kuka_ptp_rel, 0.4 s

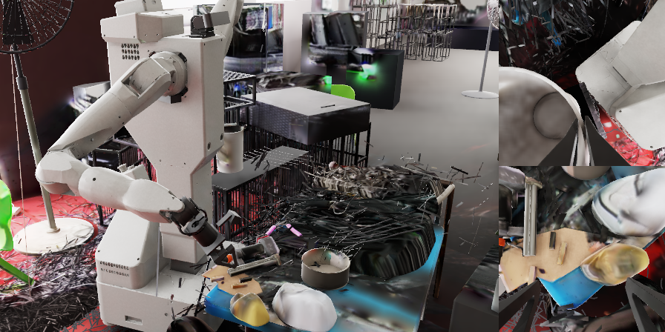R joints 37 -49 -28 107 -11 -28 59, 391 -497 641, 42 42 -81, 71 -70 1, 89. L joints 4 127 -111 -154 22 -16 -28, 10 307 745, 43 -32 -84, -64 -77 -3, 7. Camera 889 -1653 1381, -33 88 -34, 94 35 0

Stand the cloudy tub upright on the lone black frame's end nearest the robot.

L: PTP_REL {A1 -6.46, A2 -8.10, A3 3.45, A4 3.91, A5 -1.01, A6 0.10, A7 -6.70}
L: GRIP(0.0)
